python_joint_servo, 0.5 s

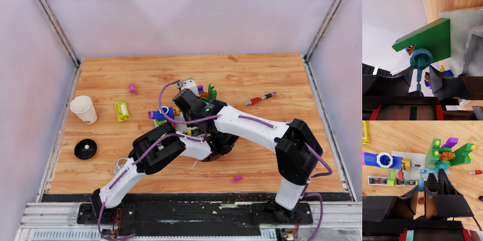R joints 51 101 79 -30 24 21, 322 -3 142, 67 18 -72, 34 -94 9, 14. L joints -62 136 82 29 -72 86, 377 -43 101, 97 20 -14, -20 32 -92, 46. Camera -179 3 955, 51 4 -86, 1 -100 -4
right.servo_j([0.889, 1.766, 1.373, -0.522, 0.423, 0.369])
right.gripper.move(0.014)
left.servo_j([-1.089, 2.375, 1.424, 0.500, -1.257, 1.500])
left.gripper.move(0.046)

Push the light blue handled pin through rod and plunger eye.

right.servo_j([0.886, 1.762, 1.369, -0.510, 0.441, 0.372])
right.gripper.move(0.000)
left.servo_j([-1.086, 2.373, 1.419, 0.502, -1.235, 1.481])
left.gripper.move(0.001)
